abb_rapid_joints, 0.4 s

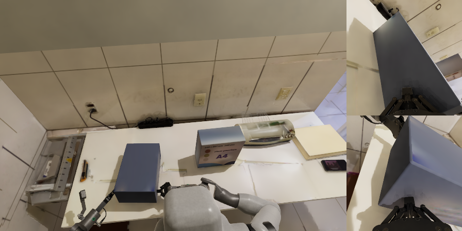R joints 27 36 -64 -116 11 15 21, 286 140 100, 17 94 -31, 92 -4 38, 0. L joints 54 39 -42 -104 -91 40 -42, 319 378 104, 81 -57 -15, -17 -47 86, 0. Camera -71 56 1129, 66 -4 -75, -9 -100 -3
T_ROB_R: MoveAbsJ [26.7,35.8,-64.4,-116.4,10.9,15.1,20.7], vmax, fine, tool0;
T_ROB_R: g_MoveTo 0.0;
T_ROB_L: MoveAbsJ [53.7,39.0,-41.9,-104.0,-91.0,39.8,-42.2], vmax, fine, tool0;
T_ROB_L: g_MoveTo 0.0;

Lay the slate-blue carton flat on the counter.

T_ROB_R: MoveAbsJ [24.7,33.6,-66.0,-114.2,9.7,10.3,18.6], vmax, fine, tool0;
T_ROB_L: MoveAbsJ [53.6,38.4,-37.7,-103.7,-88.6,37.9,-46.2], vmax, fine, tool0;
